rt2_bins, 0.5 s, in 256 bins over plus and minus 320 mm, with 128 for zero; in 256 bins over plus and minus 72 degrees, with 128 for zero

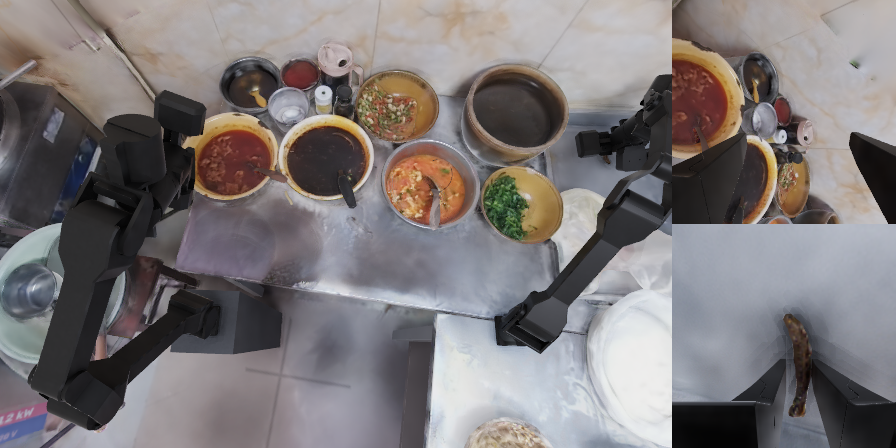R 459 -635 24, 16 -23 -96, -5 97 -24, 14. L 280 292 344, 85 -3 -52, 48 -34 81, 69. Camera -31 53 883, 29 0 -96, 3 -100 1

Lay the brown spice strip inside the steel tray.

0 128 129 129 128 128 128 143 128 128 128 128 128 128 47
